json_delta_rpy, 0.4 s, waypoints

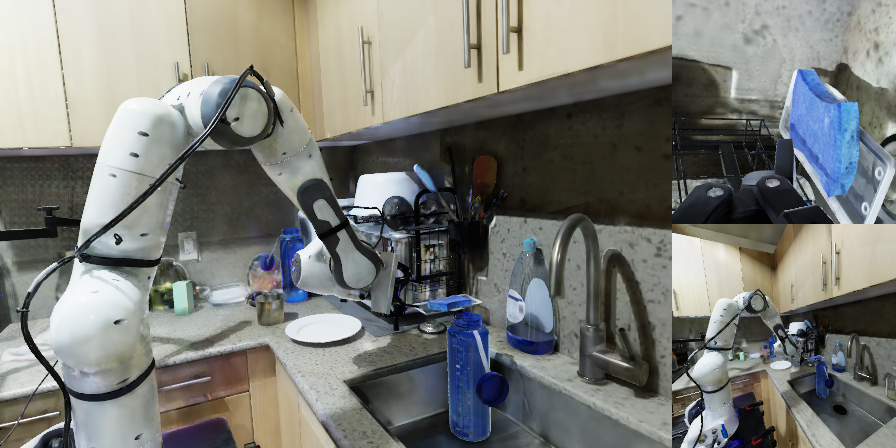R 677 175 144, 94 0 -34, -34 -14 -93, 53. Camera 35 -666 460, 45 89 -12, 89 -46 -6

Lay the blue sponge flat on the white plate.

{"arm": {"position": {"x": 82.0, "y": 0.0, "z": -52.1}, "rotation": {"roll": -0.2, "pitch": -11.6, "yaw": 4.3}}}
